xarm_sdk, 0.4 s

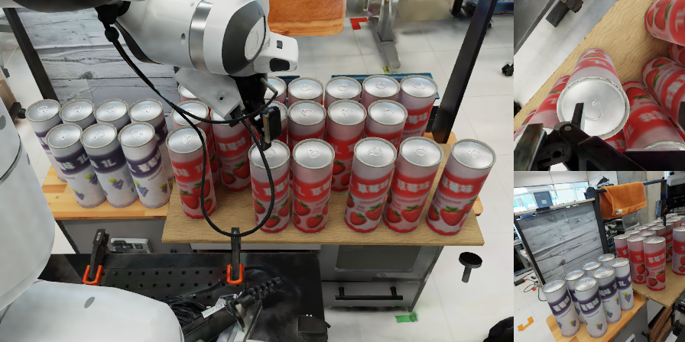R 492 -140 303, 0 0 -100, 71 71 0, 88. Camera -131 -209 908, 66 6 -75, 5 -100 -4
arm.set_servo_cartesian([491.9, -139.7, 303.2, -179.8, 0.1, 134.8])
arm.set_gripper_position(845)

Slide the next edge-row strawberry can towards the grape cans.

arm.set_servo_cartesian([480.6, -164.1, 285.0, -180.2, -0.4, 135.9])
arm.set_gripper_position(850)
